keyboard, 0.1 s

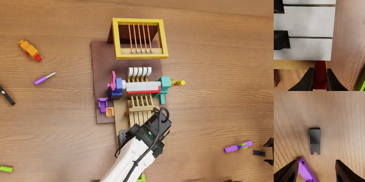R 687 800 33, -2 100 1, -14 1 -99, 51. L 147 793 42, -1 100 0, 12 0 -99, 17. Camera 860, 22 93 28, 97 -23 0

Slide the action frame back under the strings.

L> a1 w8 x17
